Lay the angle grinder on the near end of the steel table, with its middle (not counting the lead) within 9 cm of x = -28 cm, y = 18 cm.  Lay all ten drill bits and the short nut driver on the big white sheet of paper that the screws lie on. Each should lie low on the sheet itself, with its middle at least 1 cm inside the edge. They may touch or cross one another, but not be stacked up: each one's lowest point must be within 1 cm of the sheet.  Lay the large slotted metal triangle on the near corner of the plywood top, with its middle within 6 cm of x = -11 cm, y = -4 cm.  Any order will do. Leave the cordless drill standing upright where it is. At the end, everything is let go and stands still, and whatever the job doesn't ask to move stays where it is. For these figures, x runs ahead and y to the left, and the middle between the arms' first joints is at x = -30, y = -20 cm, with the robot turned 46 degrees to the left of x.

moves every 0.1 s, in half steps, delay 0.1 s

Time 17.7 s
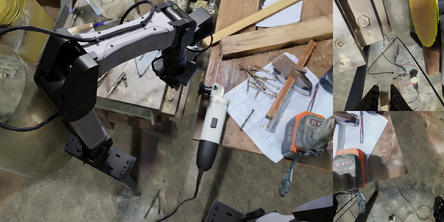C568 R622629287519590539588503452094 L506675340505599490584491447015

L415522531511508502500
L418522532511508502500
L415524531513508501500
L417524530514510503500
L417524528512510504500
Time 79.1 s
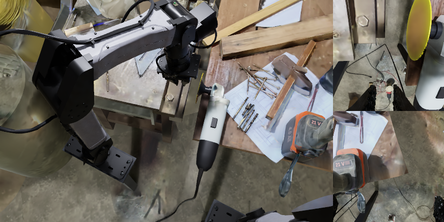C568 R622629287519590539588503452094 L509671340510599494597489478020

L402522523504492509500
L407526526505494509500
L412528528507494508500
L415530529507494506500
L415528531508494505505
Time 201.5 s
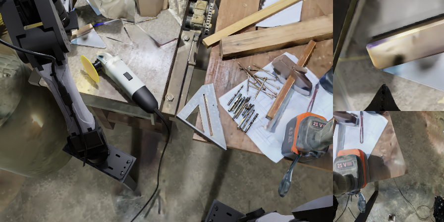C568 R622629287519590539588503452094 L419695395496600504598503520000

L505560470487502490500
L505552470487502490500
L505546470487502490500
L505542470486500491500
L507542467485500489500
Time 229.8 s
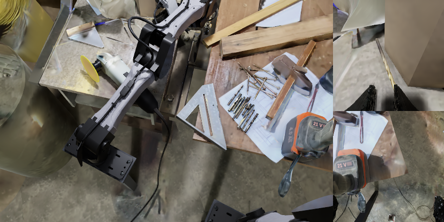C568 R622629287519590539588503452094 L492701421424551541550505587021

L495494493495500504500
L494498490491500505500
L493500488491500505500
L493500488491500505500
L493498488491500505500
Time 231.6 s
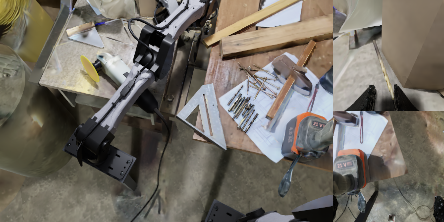C568 R622629287519590539588503452094 L492701422425551542550502587021

L493500498491504505500
L492498497493502505500
L490498495493502505500
L489498494491502505500
L488498492490502506500
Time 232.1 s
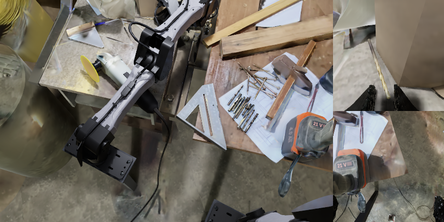C568 R622629287519590539588503452094 L493701423426551544552501586021

L484498487488500509500
L485496484488500509500
L487496484488500509500
L489496483488500509500
L489496483488500509500
L489496483488500509500
L489496483488500509500
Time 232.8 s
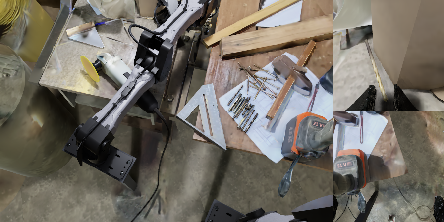C568 R622629287519590539588503452094 L493702424426551544552502585021

L490496485490500508500
L490494485490500506500
L490492487491500505500
L490492487491500505500
L490492487491500505500
L490494485490500508500
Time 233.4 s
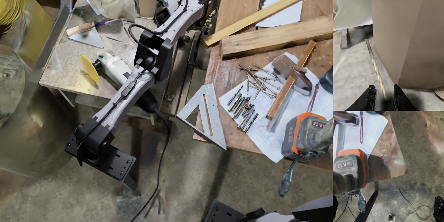C568 R622629287519590539588503452094 L493702424426551544552502585021

L489496483488500509500
L489498483488500509500
L489498483488500509500
L487498484488500509500
L487498484488500509500
L489498483488500509500
L489498483488500509500
L490498485488500509500
L494494490491502505500
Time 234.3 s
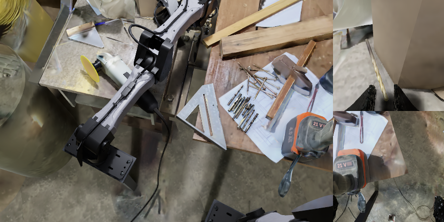C568 R622629287519590539588503452094 L493702423426551543552503585021

L501488497493504503500
L507484502494506500500
L513484506497508497500
L516482509500508496500
L516482509503510492500
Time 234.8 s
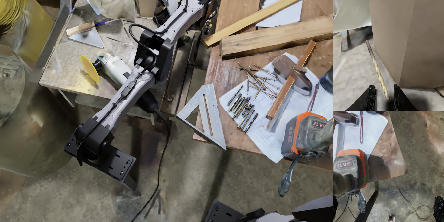C568 R622629287519590539588503452094 L492701424426550544554506584021

L511498500500510494500
L508508493499512496500
L506510487500512494500
L504508483502514493500
L503508480503514492500
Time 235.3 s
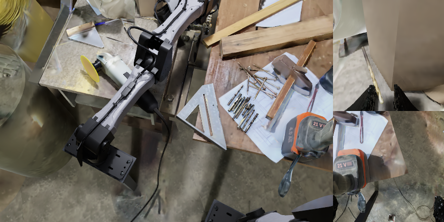C568 R622629287519590539588503452094 L493698425427551546555504583021

L500508478503514492500
L500508478503514492500
L500508478503514492500
L498504479503514492500
L496498480505514492500
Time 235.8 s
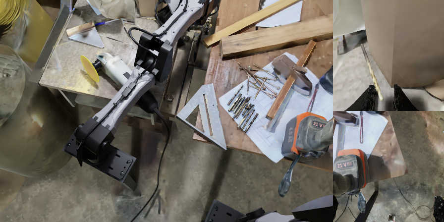C568 R622629287519590539588503452094 L494700424427551546556505583021

L493494483507512491500
L492492484508512493500
L490492485508512493500
L490490485508512493500
L490490485508512493500
L490490485508512493500
L490490485508512493500
L490490485508512493500
L490490485508512493500
L490490485508512493500
L490490485508512493500
L490490485508512493500
L490490485508512493500
L490490485508512493500
L490490485508512493500
L490490485508512493500
L490490485508512493500
L490490485508512493500
L490490485508512493500
L490490485508512493500
L492490484508512493500
L490490485508512493500
L496490495495500504500
L490488487490500508500
L483486479484500513500
L478484470477500518500
L470482460470500522500
L463482448463500527500
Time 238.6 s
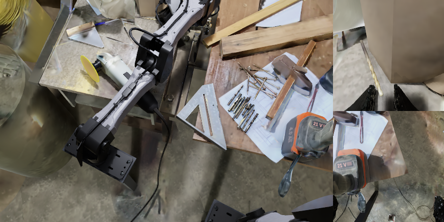C568 R622629287519590539588503452094 L495699424428552546556505582021

L464496452469502521500
L467512459482504514500
L483524485503508497500
L507532523528508478500
L513540534534506476500
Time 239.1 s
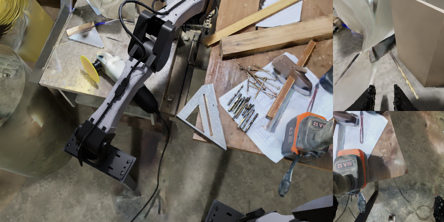C568 R622629287519590539588503452094 L490693417424551540557522579021

L513544534530506478500
L508546527527504481500
L505542524525504482500
L502538523522502485500
L499536520518502486500
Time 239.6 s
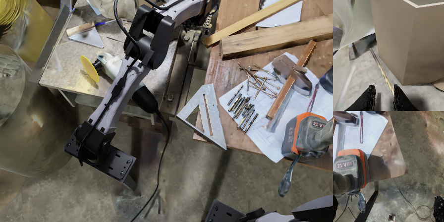C568 R622629287519590539588503452094 L493696421430553549561509578021

L494534513515500490500
L492534507512500491500
L490536502510498494500
L490534502510498494500
L490534502510498494500
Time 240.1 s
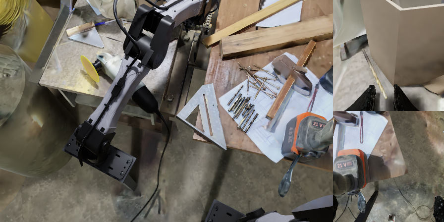C568 R622629287519590539588503452094 L494696423432553551562506578021

L490534502510498494500
L489536500510498494500
L490536497509500495500
L495536498507500495500
L499536498505500496500
L502536499
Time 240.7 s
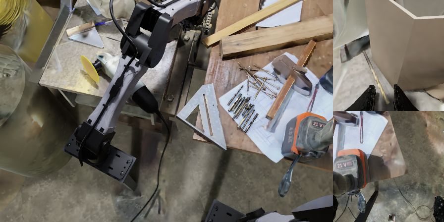C568 R622629287519590539588503452094 L493696424432553552562502579021

L499532498
L499524498
L502516499
L503508501
L501504502
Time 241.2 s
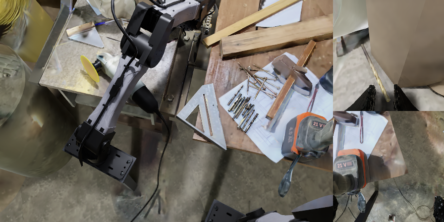C568 R622629287519590539588503452094 L492700423433553552562500579021

L500504500
L499504498
L499504498
L499504498
L499504498
L499504498
L499504498
L499504498
L499504498
L499510496
L499516496
L497516497
L499522496
L499526498
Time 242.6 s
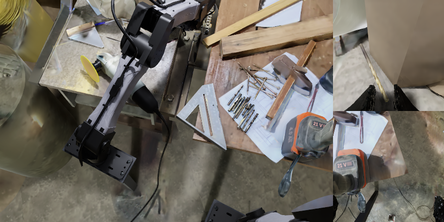C568 R622629287519590539588503452094 L493700423433553553562500579021

L499526498
L499530498
L499530496
L499526498
L499526496
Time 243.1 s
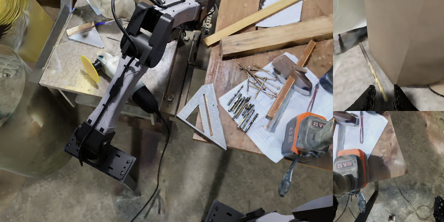C568 R622629287519590539588503452094 L493700424433553553562499579021

L497526497
L497526497
L497526497
L499524496
L499520498
L499516496
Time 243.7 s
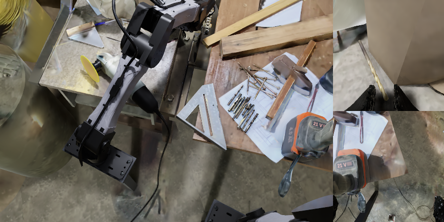C568 R622629287519590539588503452094 L493702424433553553562499579021

L499508498
L499508498
L499508498
L499508498
L499508498
L499508498
L499508498
L499508498
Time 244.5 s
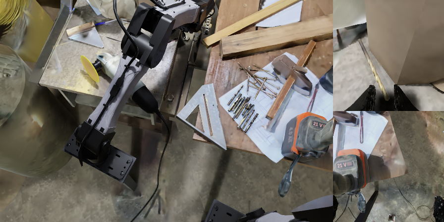C568 R622629287519590539588503452094 L492703424433552553562500579021

L501508497
L499506498
L499506498
L497508493
L493508488
L489508483
L487508477494500496500
L487508473491500493500
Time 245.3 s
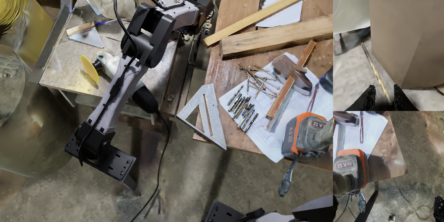C568 R622629287519590539588503452094 L491703423431547555562499579021

L486508469490500491500
L486508469489500489500
L486508469489502489500
L490508474489502487500
L489508478489500487500
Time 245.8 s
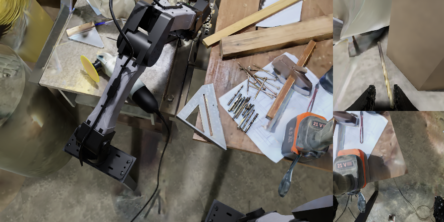C568 R622629287519590539588503452094 L488702419430545555562499579021

L491508488487500490500
L490508495487500490500
L489508498487500490500
L486508503487500490500
L484508508489498489500
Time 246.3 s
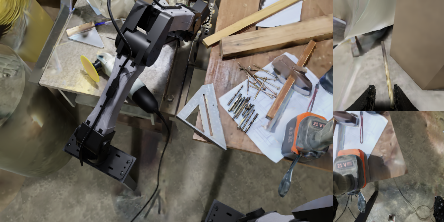C568 R622629287519590539588503452094 L487703419431546556563500578021

L485508510490498487500
L488508507492498486500
L491508505492498486500
L497508503492498486500
L497506503492498486500
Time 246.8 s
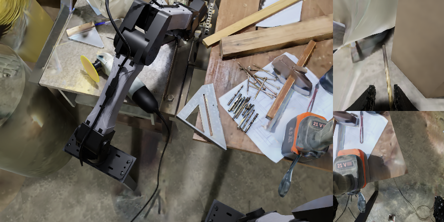C568 R622629287519590539588503452094 L485703420430546555562502578021

L496506501492498486500
L496506501492498486500
L498508501493500488500
L498506501493500488500
L499506503492498486500
L500506504494498485500
L500506504494498485479
L500506504493498488479
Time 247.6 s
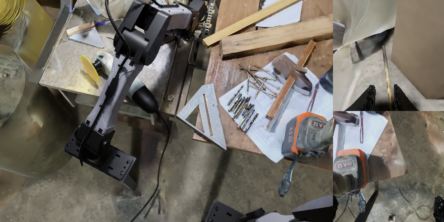C568 R622629287519590539588503452094 L485703420430546555562502578014

L503506503495500487493
L507506502495500487500
L507506502493500488500
L507506502495500487500
L507506502495500487498
L507506502493500488498
L507506502495500487498
L507506502495500487498
L507506502495500487498
L507506502493500488498
L507506502495500487498
L507506502495500487498
L512490498493500488498
L519476493493500488498
L535462480495500487498
L552450467496500489498
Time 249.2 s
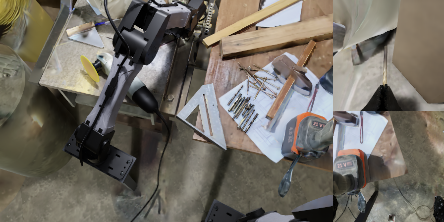C568 R622629287519590539588503452094 L485702420430548553561502579003

L564440456496500491498
L576428447499502492498
L572422442502506495498
L559420436504508499498
L547414434506514500498
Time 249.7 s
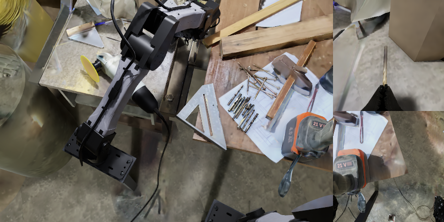C568 R622629287519590539588503452094 L496700412434554552564503577003

L541402430510520498498
L545386433513526495498
L555378444519530488498
L561384448520532486498
L561394448518532486498
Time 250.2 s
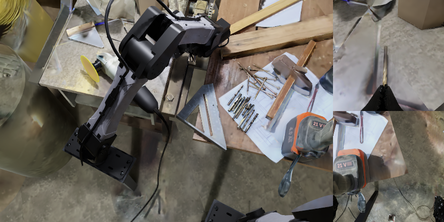C568 R622629287519590539588503452094 L502695396440554559574510567003

L562404446516532487498
L562408444516534487498
L560412440516534487498
L562412439516532487498
L563416441516532485498
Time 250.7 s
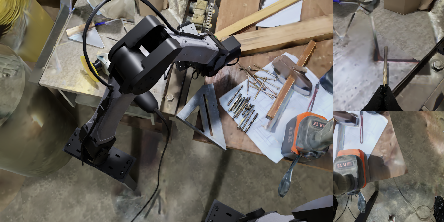C568 R622629287519590539588503452094 L510690382454555570586509549003

L561422437516532485498
L556426435514532486498
L559428436513532484498
L561432436513532484498
L560436434512530482498
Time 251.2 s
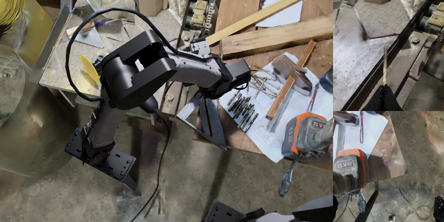C568 R622629287519590539588503452094 L519687367470555578595509530003

L559440432511530483498
L559440432511530483498
L559440432511530483498
L559440430510532481498
L559442430508532482498
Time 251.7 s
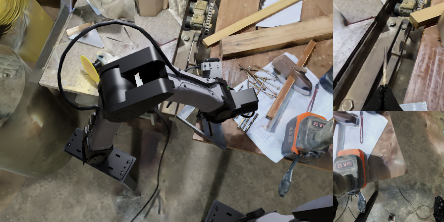C568 R622629287519590539588503452094 L528687353487555583599509510003

L560442429508530482498
L562440428507530480498
L562442427507530480498
L559444425505532481498
L559444425505532481498
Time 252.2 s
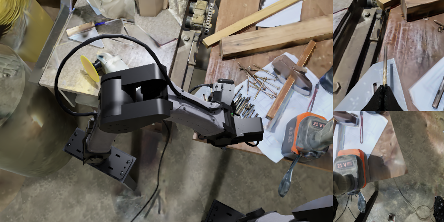C568 R622629287519590539588503452094 L537688338505555584599509489003

L559442425505530481498
L563440424503530480498
L562442422503530480498
L564442421503532480498
L566444421503532480498
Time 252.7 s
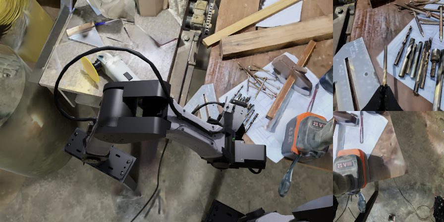C568 R622629287519590539588503452094 L545689323522555581594509469003

L568446420501532480498
L568450420499532481498
L568452422500530483498
L558454441500522483498
L559466458500516483498
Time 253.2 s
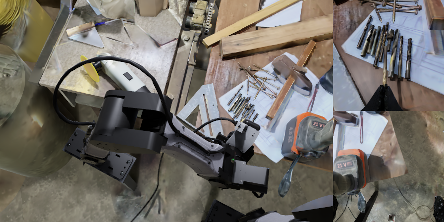C568 R622629287519590539588503452094 L552689310538555574586508450003

L557472471499512481498
L561476474498510479498
L557468476498508479498
L552464484498506477498
L549458489499504477498
